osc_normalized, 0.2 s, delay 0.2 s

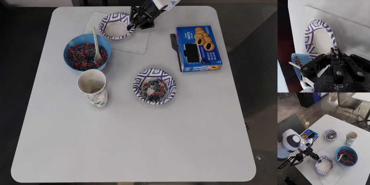R 431 -189 24, 1 -71 -70, 4 70 -71, 10. Camera 1069 -230 669, -45 5 -89, 12 99 0

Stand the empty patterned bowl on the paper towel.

[-0.002, 0.000, -0.001, 0.000, 0.000, 0.000, 0.76]
